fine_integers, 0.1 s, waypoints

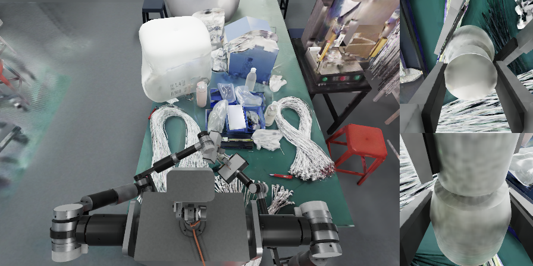R 476 -134 110, 79 49 -38, 61 -72 34, 43. L 470 -120 148, 18 -30 -94, -92 29 -27, 30. Camera -147 -21 1301, 55 0 -84, 1 -100 0
47649,-13372,10965,-22616,-11331,-16864,4328,47011,-11976,14847,17730,-24978,5528,2953

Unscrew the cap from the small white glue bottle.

47451,-13242,10844,-22611,-11386,-16753,3209,46834,-12162,14809,22370,-19760,5188,2366
